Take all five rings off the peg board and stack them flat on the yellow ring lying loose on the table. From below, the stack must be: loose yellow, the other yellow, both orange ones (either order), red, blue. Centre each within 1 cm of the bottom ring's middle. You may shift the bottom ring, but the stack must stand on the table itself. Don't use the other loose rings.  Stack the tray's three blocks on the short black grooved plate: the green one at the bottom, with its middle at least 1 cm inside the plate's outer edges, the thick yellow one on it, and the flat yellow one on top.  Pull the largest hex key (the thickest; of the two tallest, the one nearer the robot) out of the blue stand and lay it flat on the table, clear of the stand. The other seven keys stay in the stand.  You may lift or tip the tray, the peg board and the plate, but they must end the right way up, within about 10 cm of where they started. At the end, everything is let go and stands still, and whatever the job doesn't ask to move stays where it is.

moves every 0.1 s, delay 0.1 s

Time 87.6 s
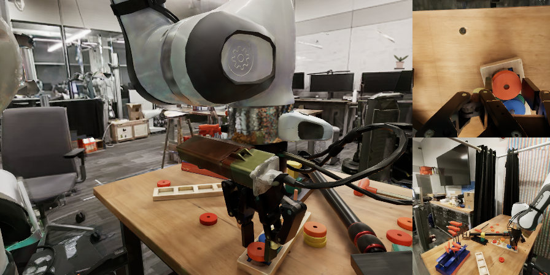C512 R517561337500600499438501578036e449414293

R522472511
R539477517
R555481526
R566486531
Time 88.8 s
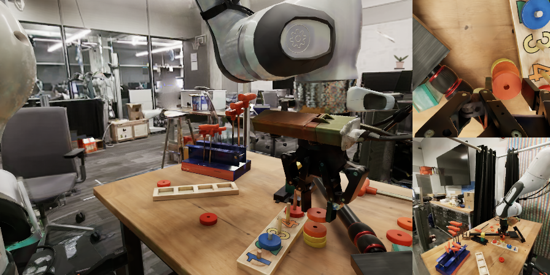C512 R545557350502600499439502580035e458418319

R497498501
R496498501
R496499501
R496499500
R498498500
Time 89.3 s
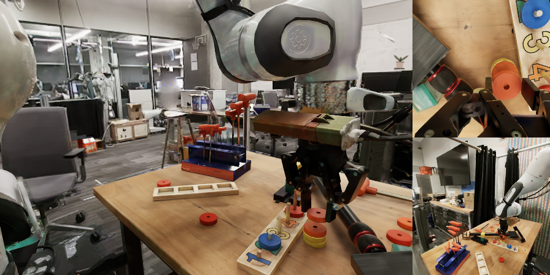C512 R544557350501600499439501580035e458418319

R499498499
R499498499
hold
hold
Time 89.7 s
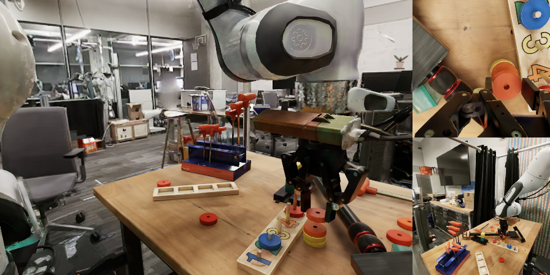C512 R544556350500600499440501580035e458418319

hold
hold
hold
hold
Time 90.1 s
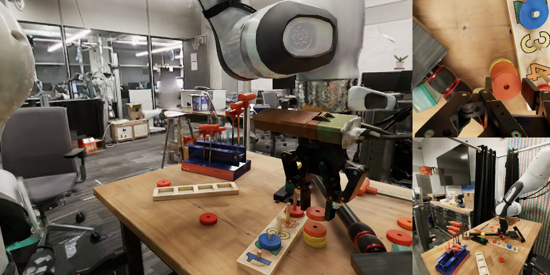C512 R544556350500600500440500580035e458418318

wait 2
R499506499
R499511499
R500512500
R502513500
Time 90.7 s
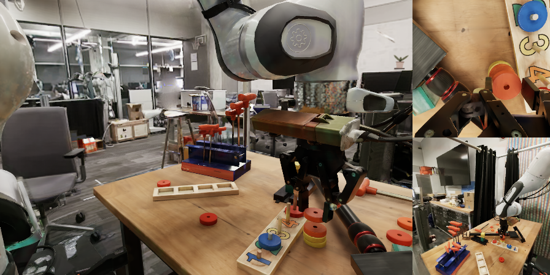C512 R543557350499600501439499579035e458418319

R505511499
R506510499
R507508499
R508507499
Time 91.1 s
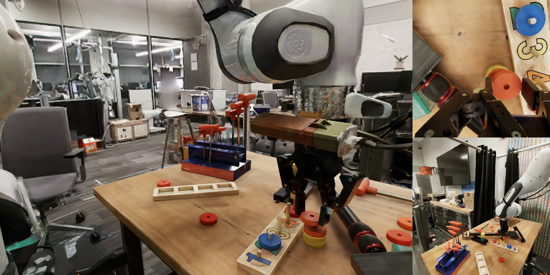C512 R542558350498600501439498579035e458418319

R508507499
R508507499499501497490
R507506499
R505505499
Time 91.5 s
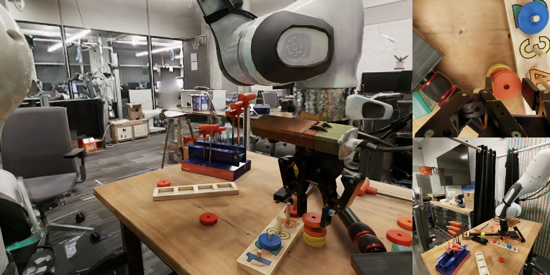C512 R543559350499600500440499580035e459418321

R503503500499500499514
R502501501500500500514
R501499502501500500514
R501498502501500500509
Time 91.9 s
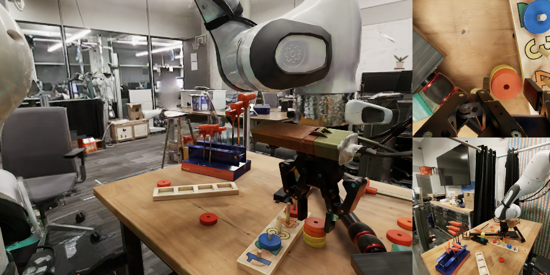C512 R544561350500600500440500580049e459419322

R499493500
R496488499
R495482498
R495477498
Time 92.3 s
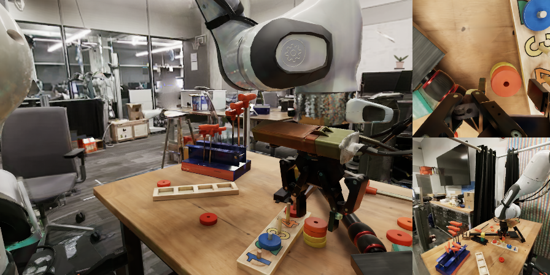C512 R545560350501600500439501579050e459419322

R492473503
R489473508
R487472527
R486472543
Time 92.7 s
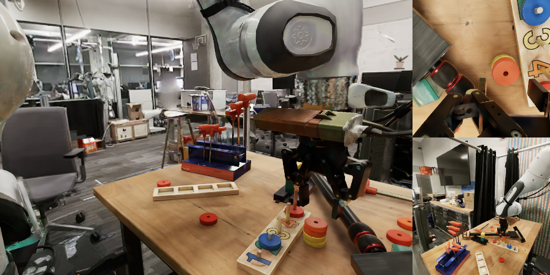C512 R545553352502600501439501579050e457417317

R486479550499500503500
R488486549
R490498533497501502500
R494508519497502502500
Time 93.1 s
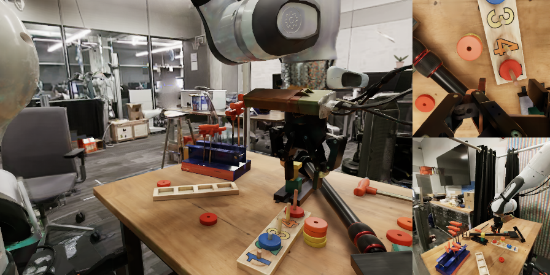C512 R543548367502600502437499578050e456417318

R496511506497502502500
R498509500497502502500
R499504499
hold
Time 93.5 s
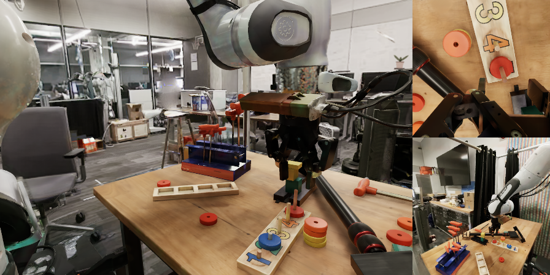C512 R542551369501600500438500578050e456418322

R498499500
R497499500
R497500500
R497500500
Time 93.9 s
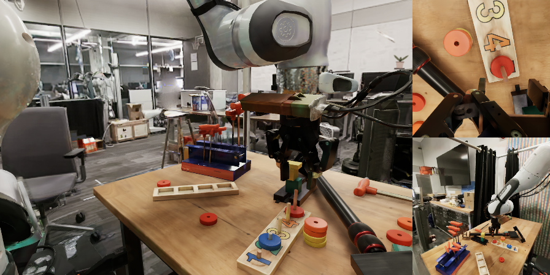C512 R542551369501600500438500578050e456418322

R498500500
hold
hold
hold
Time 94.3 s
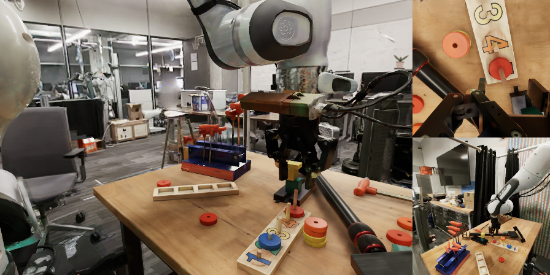C512 R542551369500600500438500579050e456418322

hold
hold
hold
hold
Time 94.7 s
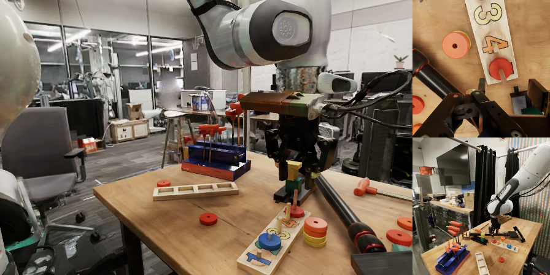C512 R542551369500600500439500579050e456418323

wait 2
R500510500
R500520500
R500532499
R502540500
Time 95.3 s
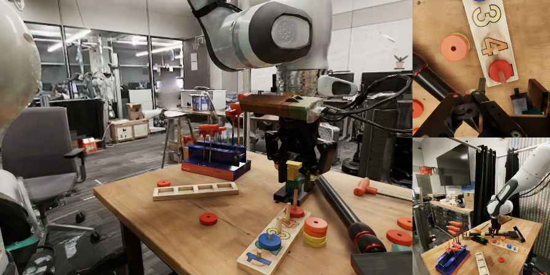C512 R541554369498600500440499580050e457419325

R504538499500498498500
R505534497500498497500
R506522497500498497500
R506512498501498498500
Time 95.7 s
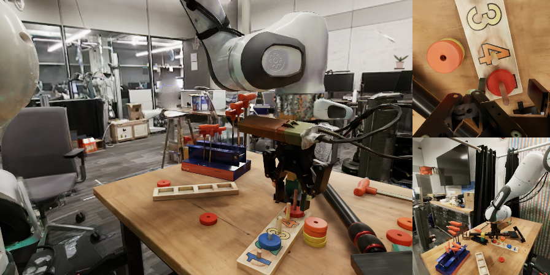C512 R540564369498600498440500580050e458423332

R505505499502497498500
R505501500502497498500
R505501500502498498500
R504501501502498498500
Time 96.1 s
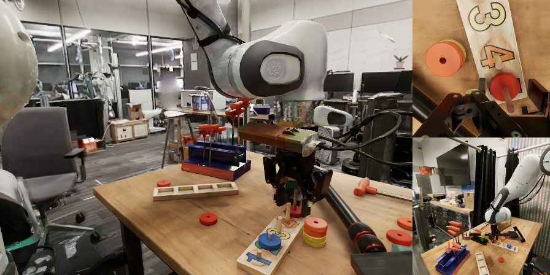C512 R541565369499600498440501580050e459424334

R503501500
hold
R500501499501499500460
R498501499501500500460
